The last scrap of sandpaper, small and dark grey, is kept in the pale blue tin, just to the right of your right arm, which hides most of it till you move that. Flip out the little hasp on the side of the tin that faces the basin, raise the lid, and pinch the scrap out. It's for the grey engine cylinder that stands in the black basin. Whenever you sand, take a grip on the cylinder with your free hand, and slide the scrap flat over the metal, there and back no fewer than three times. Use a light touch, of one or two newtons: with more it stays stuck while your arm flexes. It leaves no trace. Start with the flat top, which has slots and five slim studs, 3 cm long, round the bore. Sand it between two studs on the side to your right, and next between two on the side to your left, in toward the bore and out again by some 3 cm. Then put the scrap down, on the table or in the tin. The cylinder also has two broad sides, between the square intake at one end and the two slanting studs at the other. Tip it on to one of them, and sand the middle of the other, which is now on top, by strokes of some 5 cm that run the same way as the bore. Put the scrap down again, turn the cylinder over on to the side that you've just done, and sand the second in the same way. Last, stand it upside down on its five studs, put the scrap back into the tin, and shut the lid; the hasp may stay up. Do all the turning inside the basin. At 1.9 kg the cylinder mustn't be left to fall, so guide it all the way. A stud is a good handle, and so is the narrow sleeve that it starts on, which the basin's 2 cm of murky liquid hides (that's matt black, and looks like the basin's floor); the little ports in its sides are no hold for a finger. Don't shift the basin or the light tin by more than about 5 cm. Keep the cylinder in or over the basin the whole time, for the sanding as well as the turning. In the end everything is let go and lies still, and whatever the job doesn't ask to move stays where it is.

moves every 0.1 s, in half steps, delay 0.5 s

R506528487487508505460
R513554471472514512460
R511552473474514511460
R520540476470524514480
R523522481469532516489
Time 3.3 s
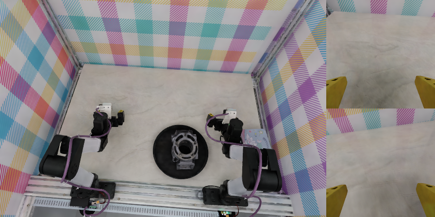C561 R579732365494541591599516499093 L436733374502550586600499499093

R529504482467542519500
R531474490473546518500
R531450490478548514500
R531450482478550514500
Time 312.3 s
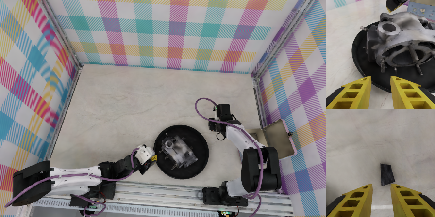C561 R575740355505588547600499491023 L495726313568550554561503420025

R498482533519500502500 L500504498
R495478536518500500500 L500504498
R493476536518500500500 L500504498
R493474536518500500500 L500504498
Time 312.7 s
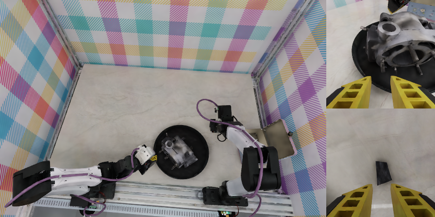C561 R576742354506589546599499489023 L495726313568550554561503420025

R493474538518498500500 L500504498
R493474538518498500500 L500504498
R492476534518498500500
R493480528515498501500
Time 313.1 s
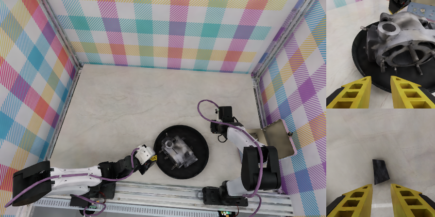C561 R577744353506589545599500488023 L495726313568550554561503420025

R496484521510498500500
R496488513506500501500
R497492507
R497494505
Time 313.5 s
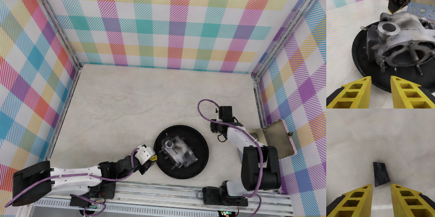C561 R577743354506588548599500487023 L495726313568550554561503420025

R496494503
R496494503
R498494502
R498494502
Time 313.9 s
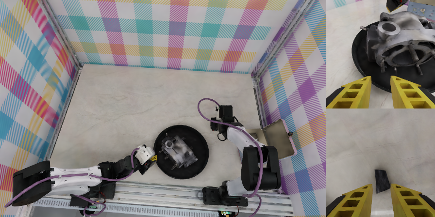C561 R577741357506585552599501487023 L495726313568550554561503420025

R500494502
R500494502
R500496502
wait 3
R502514510500486500513 L514510508
R501528518500474500513 L523518514500498500500
R502532520500472500508 L528512517
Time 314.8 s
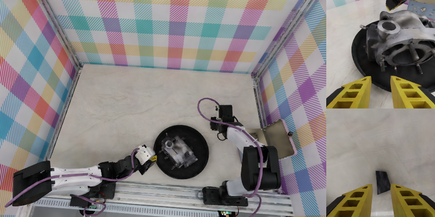C561 R577741358505585553599501487023 L495727313568550553560503420025

R506536519500476498500 L534492520504496489500
R505528517502480498500 L541468525506496480500
R505524515504482497500 L539470525505496483500
R507522513504486497500 L537472523505496485500
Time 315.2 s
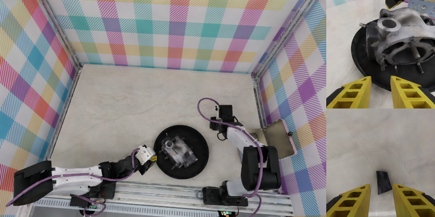C561 R576741358504585553599502490031 L495729313566553553560504420025

R506522509502490498500 L535476524504496487500
R507524505500492498500 L531480523504498489500
R508528500 L529482523504498489500
R508528498 L527484523502498489500
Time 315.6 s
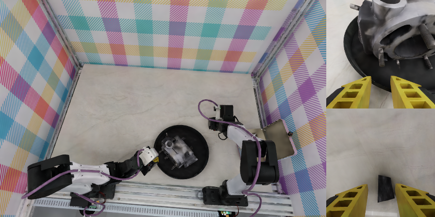C561 R576745360498585552600502500035 L497735314564556552560505420024

R508526498 L523484522502496491500
R509522496 L516484519503496493500
R509522494 L513484516501498494500
R509522492 L511484516501498494500
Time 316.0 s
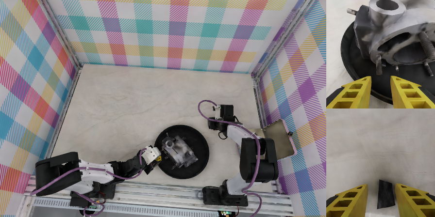C561 R576746361496585553600502504035 L501735315565554553561504421024

R509522492 L511484516501498494500
R508520490 L511484514501498494500
R504516491 L511484512503498495500
R500512490 L510484508
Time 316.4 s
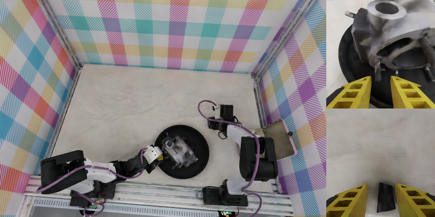C561 R576747362496584554600502505035 L502735316566553553561504421024

R498512490 L507486507
R498508492 L505490505
R499504496 L503494504
L502494502
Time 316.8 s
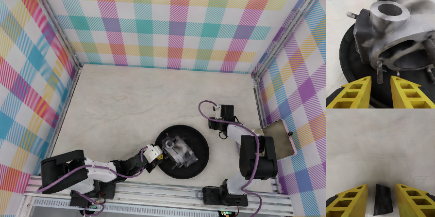C561 R577748362496584554600502505035 L502735317566553553561503421024

L502496500
L502496500
L502496500
hold
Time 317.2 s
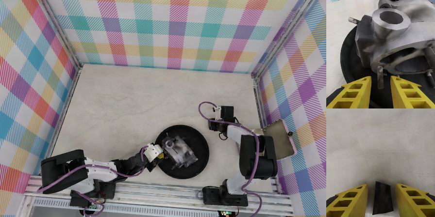C561 R577750361496585553600501506035 L503734318566552554562503421024

hold
hold
hold
hold
R500500500500500500495 L500502500500500500495
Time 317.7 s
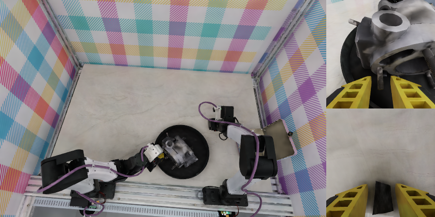C561 R577750361496585553600501506035 L503734318567551554562503421024

R500500500500500500495 L498502502500500500495
R500500500500500500492 L498502502498500500492
R500500500500500500492 L498502500498500500492
R500500500500500500492 L498502502498500500492
R500500500500500500492 L498502502498498500494
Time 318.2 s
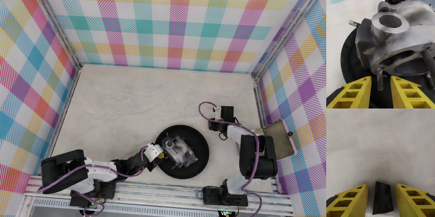C561 R577750361496585553600501506035 L504733318567551554562503421023

R500500500500500500492 L498502502498498500495
R500500500500500500492 L498502500500500500495
R500500500500500500495 L498502500500500500495
R500492500500500500495 L498502500500500500495
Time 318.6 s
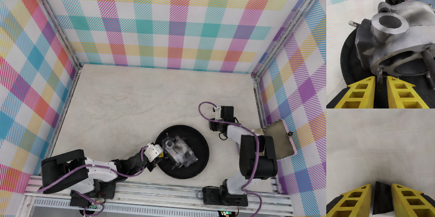C561 R577750361496585553600501506025 L504733318567550554561503421013

R500484500500500500506 L498502500500500500506
R499498474488500500500
R498512447474500501500
R488468451476498503500
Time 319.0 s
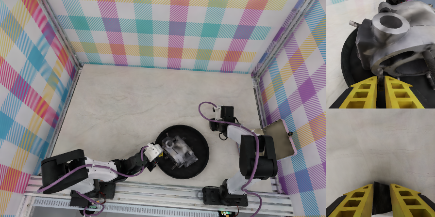C561 R577750361496585553600501506021 L504733318567550554562503421008

R481424457480496502500
R476382458486492501500
R472352473498492500500
R464342474504490501500
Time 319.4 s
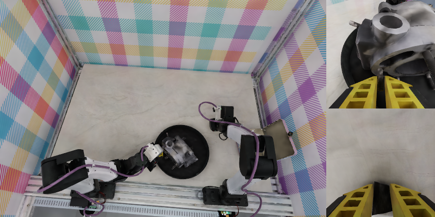C561 R577750361496585553600501506021 L504733318567551554562503421008

R463346466504488501500
R457354459504486499500
R452354461508484498500
R436356464516480499500
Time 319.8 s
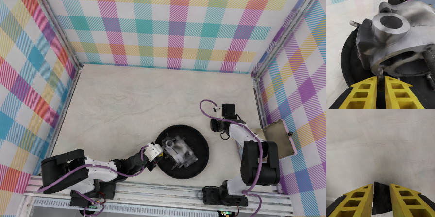C561 R576741356495589546600502506021 L504733318567550554562503421008

R428358465522478500500
R426388455522478500500
R431414448522478500500
R438436445520480500500
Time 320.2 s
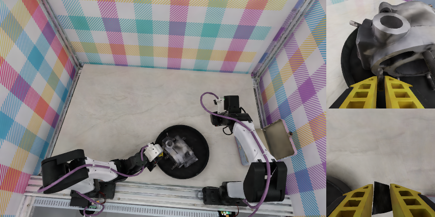C561 R570719355492586550599502512021 L504733318567550554562503421008

R444450444521482502500
R443468440521484502500
R449476445521486504500
R454488450524490506500
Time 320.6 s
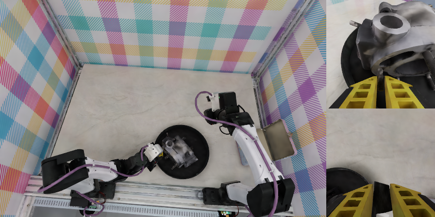C561 R557703351482581556596502528021 L504733318567550554562503421008

R461500457524496508500
R468506463522502508500
R464508470522502508500
R457504476522502510500
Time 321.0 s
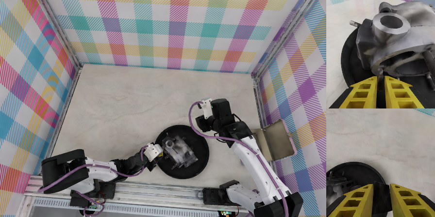C561 R546698342473576558591500542021 L504733318567550554562503421008

R450506475520502510500
R467492490518506511500
R480490492516506509500
R488492490514504508500
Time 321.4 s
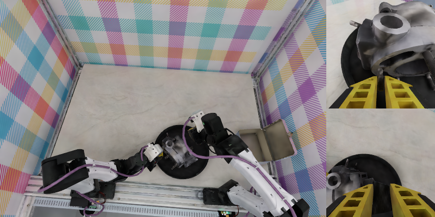C561 R538704332466574559586499551021 L504733318567550554562503421008

R488500482511500506500
R488500482509498504500
R491494487509502506500
R492488491511502506500
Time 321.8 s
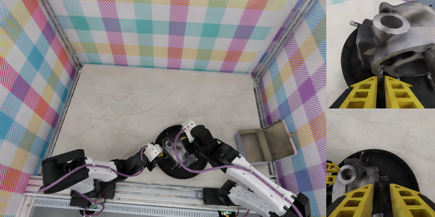C561 R530710326463572558583498556021 L504733318567550554562503421008

R493486495511504506500
R496484499511504506500
R498482502509504506500
R498484500509504506500
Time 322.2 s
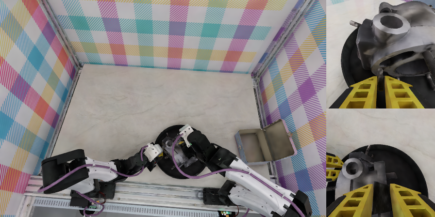C561 R528715322461573556581497559021 L504733318567550554562503421008

R496486499509504506500
R495486497509504506500
R498482502509506506500
R502476508509506506500
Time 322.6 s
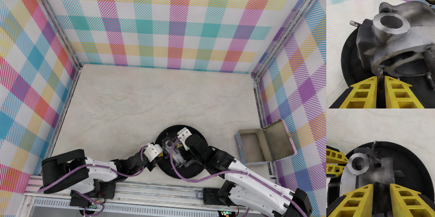C561 R526717319460573555579497561021 L504733318567550554562503421008

R502476510509508506500
R502476510509506506500
R502476510509508506500
R502476508509506506500
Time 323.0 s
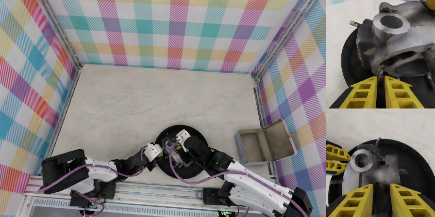C561 R525718318460574554578497563021 L504733318567550554562503421008

R501480506507504507500
R501488504505502503500
R500496502
hold
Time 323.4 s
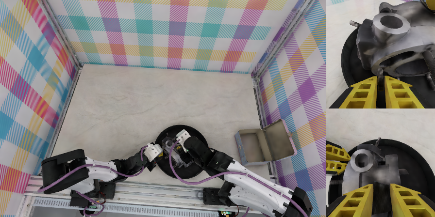C561 R525718318460574555578497562021 L504733318567550554562503421008

hold
hold
R503498504500498500500
R506496511500496502500
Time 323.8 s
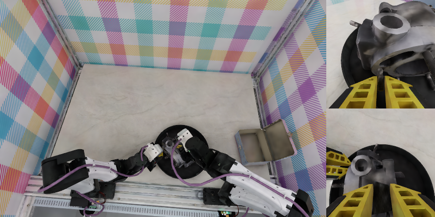C561 R525715319459570558580496560021 L504733318567550554562503421008

R511502512500498500500
R514508511
R505508505
R500506502500494502500
R495510497500494502500
R497518496498494500500
